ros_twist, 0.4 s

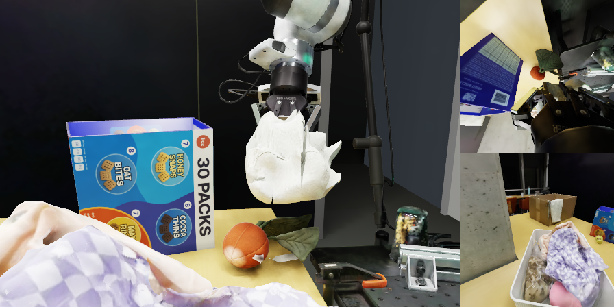R 388 -327 186, 17 54 -82, -96 30 0, 36. Camera 538 471 357, -6 -97 -22, -100 6 0

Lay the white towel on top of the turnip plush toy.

twist: {linear: {x: 0.017, y: 0.000, z: -0.110}, angular: {x: 0.05, y: -0.02, z: -0.01}}
gripper: {position: 0.000}
